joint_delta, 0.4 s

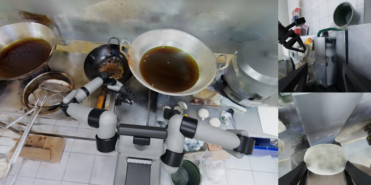R joints -35 97 -85 -144 -106 13 -24, 311 -172 144, 70 25 -68, -6 96 29, 48. L joints -46 56 -50 -101 -25 -78 -38, 311 68 228, -36 -68 -64, 6 67 -74, 52. Camera -177 2 1185, 51 3 -86, 9 -100 1

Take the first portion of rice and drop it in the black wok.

R462376399612401598598498 L500500500500500500500501
